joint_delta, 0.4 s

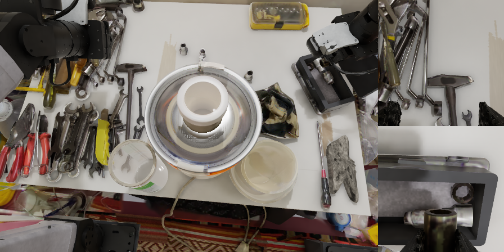R joints 8 134 128 -81 -7 -106, 454 -222 95, 1 12 -99, 91 40 6, 22. L joints 0 86 71 -36 0 0, 406 309 186, 62 -1 -78, 0 -100 0, 56. Camera 86 67 600, 32 7 -94, 9 -100 -4

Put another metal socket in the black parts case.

R499498427571483502494 L500500500500500500501
